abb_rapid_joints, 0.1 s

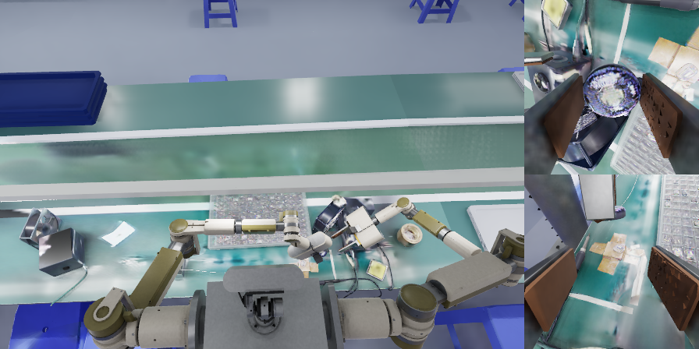R joints -29 20 -89 139 74 -107, 329 -319 163, -29 77 -56, 95 29 -9, 57. L joints 18 108 -74 117 -62 -109, 297 -244 163, 13 -48 -87, -22 84 -50, 44. Camera -106 8 1372, 54 -2 -84, -4 -100 0
T_ROB_R: MoveAbsJ [-29.0,20.1,-89.2,138.8,74.0,-106.6], vmax, fine, tool0;
T_ROB_R: g_MoveTo 57.2;
T_ROB_L: MoveAbsJ [17.9,107.6,-74.3,117.5,-62.2,-109.3], vmax, fine, tool0;
T_ROB_L: g_MoveTo 44.0;

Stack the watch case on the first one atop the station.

T_ROB_R: MoveAbsJ [-26.9,16.3,-99.7,134.2,67.0,-100.6], vmax, fine, tool0;
T_ROB_R: g_MoveTo 58.3;
T_ROB_L: g_MoveTo 39.7;
